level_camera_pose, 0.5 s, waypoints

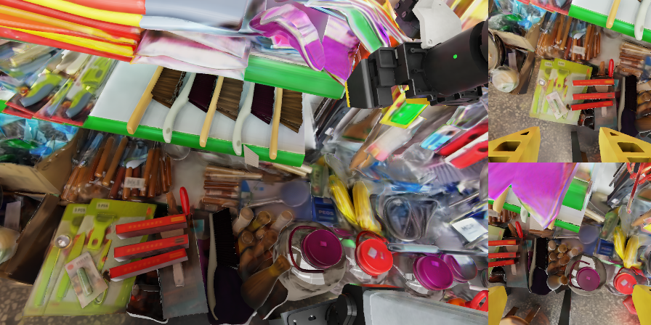R 234 226 281, -12 88 46, 98 3 20, 93. L -290 268 175, -7 88 47, 98 -2 18, 41. Camera 537, 11 83 55, 99 -13 0
R559556320488588546598503520093 L427567294493588547598498518041

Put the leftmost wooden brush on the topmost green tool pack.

L442602323509565575599499489040
